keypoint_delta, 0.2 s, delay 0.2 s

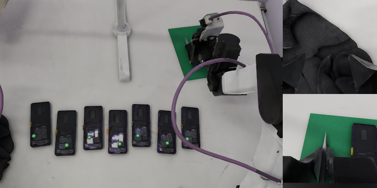R 239 701 532, -30 35 89, 95 0 32, 8. L -367 658 256, -6 62 78, 96 24 -12, 86. Camera 722, 10 89 44, 99 -11 0

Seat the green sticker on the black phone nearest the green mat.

R499463500506499502491499497 L500500500
